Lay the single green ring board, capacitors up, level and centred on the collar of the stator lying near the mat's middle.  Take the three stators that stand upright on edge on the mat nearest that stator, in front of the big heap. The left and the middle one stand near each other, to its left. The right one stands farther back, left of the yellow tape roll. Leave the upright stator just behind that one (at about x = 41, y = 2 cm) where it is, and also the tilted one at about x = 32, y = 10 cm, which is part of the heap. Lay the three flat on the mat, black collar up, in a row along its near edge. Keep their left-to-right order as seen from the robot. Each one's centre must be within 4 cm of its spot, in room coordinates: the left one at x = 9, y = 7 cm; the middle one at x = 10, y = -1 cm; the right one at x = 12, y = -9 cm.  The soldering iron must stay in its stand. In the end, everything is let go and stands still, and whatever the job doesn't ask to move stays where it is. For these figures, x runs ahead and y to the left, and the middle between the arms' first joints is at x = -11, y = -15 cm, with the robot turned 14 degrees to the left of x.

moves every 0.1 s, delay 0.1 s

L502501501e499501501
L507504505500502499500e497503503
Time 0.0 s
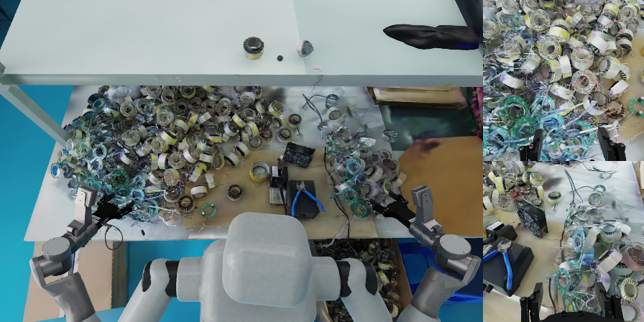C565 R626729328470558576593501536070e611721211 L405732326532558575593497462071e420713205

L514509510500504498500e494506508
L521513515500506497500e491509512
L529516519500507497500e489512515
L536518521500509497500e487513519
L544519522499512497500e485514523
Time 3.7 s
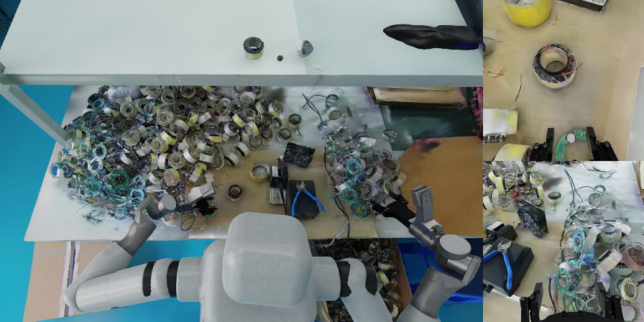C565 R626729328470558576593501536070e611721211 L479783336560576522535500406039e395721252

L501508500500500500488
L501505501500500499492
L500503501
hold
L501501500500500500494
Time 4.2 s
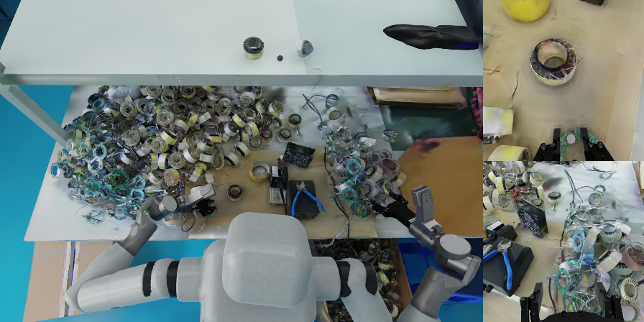C565 R626729328470558576593501536070e611721211 L479786335561576522535500406025e396722252

L501501500500500500494
L501500500500500500488
L500500500500500500489
L500500500500500500491
L500500500500500500494
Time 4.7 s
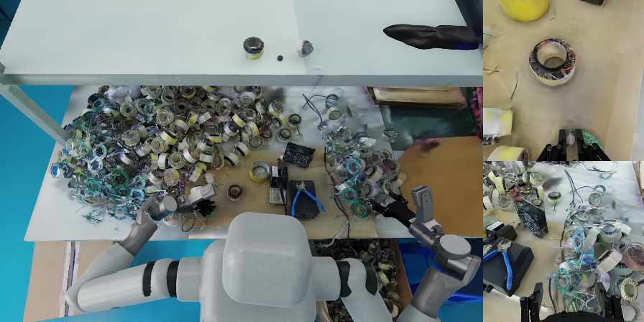C565 R626729328470558576593501536070e611721211 L479786335561576522535500406012e396722252

L500500500500500500495
L500500500500500500495
L501498500500500500504
L502495500
L504492500
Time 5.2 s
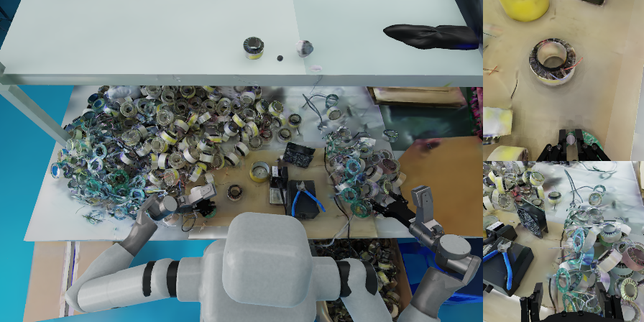C565 R626729328470558576593501536070e611721211 L479786335560577522535499406011e396722252

L504490500
L505489499502506501500
L505488499504511502500
L505488501506515503500
L504488501506516504500
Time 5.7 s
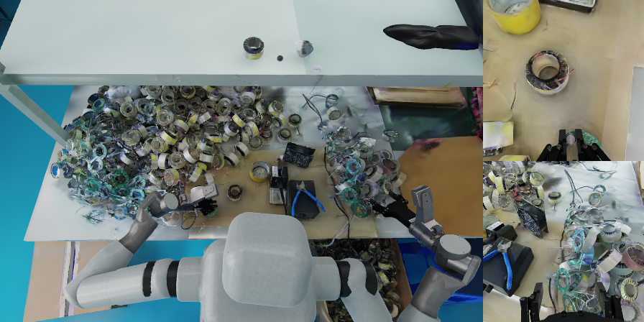C565 R626729328470558576593501536070e611721211 L481782335561577518525503403012e395721255

L503490503507517504500
L504490504507518504500
L502494503504510503500
L501497503502503501500
hold
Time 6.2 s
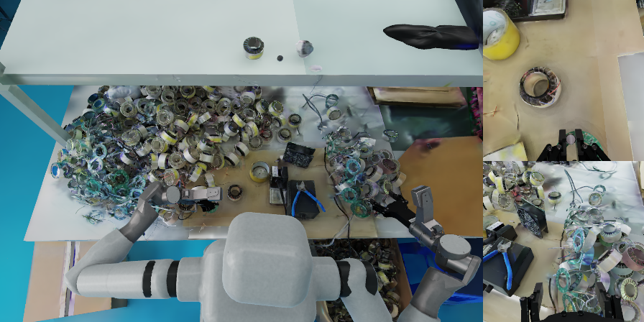C565 R626729328470558576593501536070e611721211 L483777336560579511501513401012e394720263

hold
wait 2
L505497505499497498500e501502504
L519492518498490494500e505507513
L532487532496482492500e510513525
L537486535494480493500e514514535
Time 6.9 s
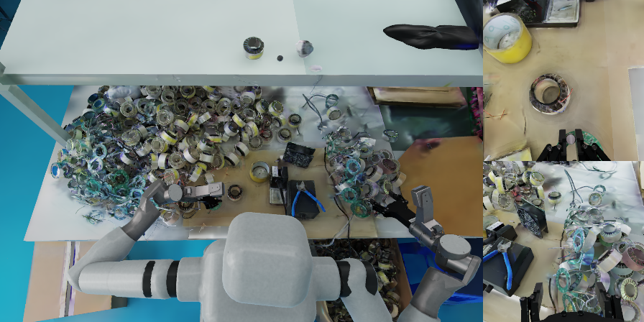C565 R626729328470558576593501536070e611721211 L488776341563576515512510401012e395721266

L535490530493483497500e515510539
L526496520494488501500e514505536
L516498511496494502500e509502524
L506499504e504500511
L501500502
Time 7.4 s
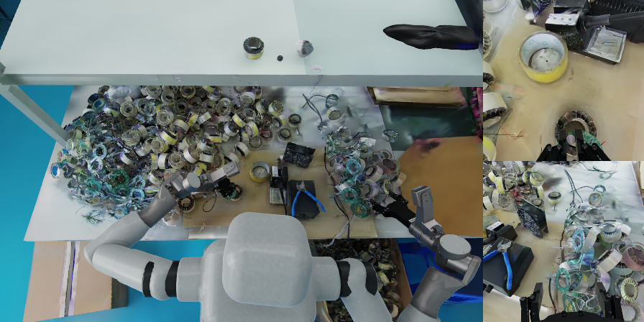C565 R626729328470558576593501536070e611721211 L500773351561576522534499406012e400725281

hold
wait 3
L504500501
L508500503
L511500503
L511501503
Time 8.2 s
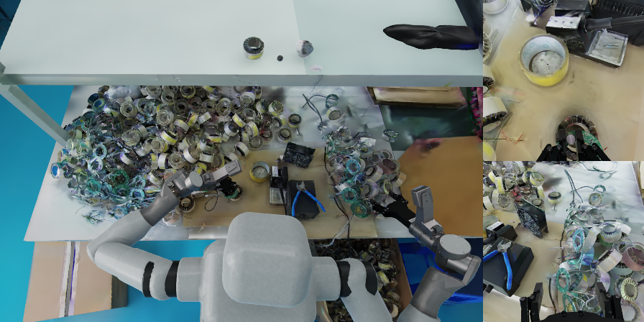C565 R626729328470558576593501536070e611721211 L502773352561576522535499406012e402726283

L511502503
L510503503
L508505502
L506508502
L503507501
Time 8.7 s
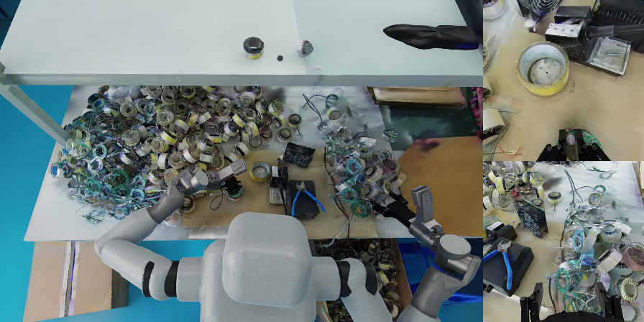C565 R626729328470558576593501536070e611721211 L506775354561576522535499406012e405729285

L502505500e498496503
L501503500e497495502
L498503501
L498502501
hold
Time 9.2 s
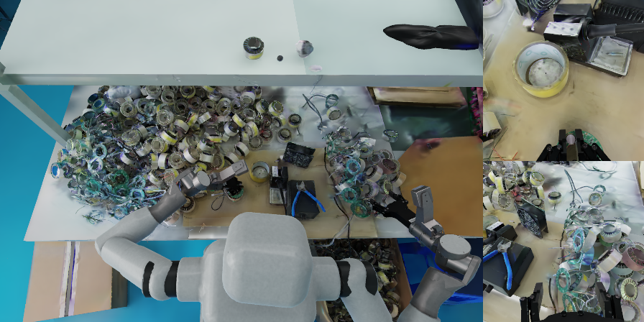C565 R626729328470558576593501536070e611721211 L507776354561576522535499406012e405728286

L499501500501500501514
L499501500501500501514
L500500499500500500510
hold
hold
